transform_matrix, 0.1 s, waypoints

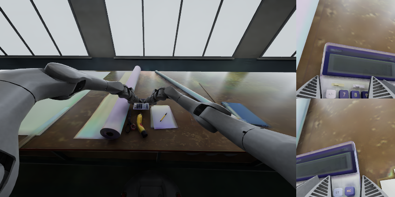R 761 43 58, 57 35 -74, -1 -90 -43, 49. L 763 143 62, 58 -19 -79, 2 -97 24, 83. Base. Camera 53 27 639, 81 0 -59, 0 -100 0
right matrix: 0.822 -0.006 0.570 0.761 -0.248 -0.904 0.348 0.043 0.513 -0.427 -0.745 0.058; gripper: 0.049
left matrix: 0.814 0.022 0.580 0.763 0.160 -0.969 -0.187 0.143 0.558 0.245 -0.793 0.062; gripper: 0.083
base: 0.000 0.000 0.000

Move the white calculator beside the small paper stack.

right matrix: 0.820 -0.005 0.573 0.761 -0.248 -0.904 0.348 0.046 0.516 -0.427 -0.742 0.058; gripper: 0.048
left matrix: 0.811 0.038 0.584 0.763 0.177 -0.967 -0.184 0.140 0.558 0.253 -0.791 0.060; gripper: 0.082
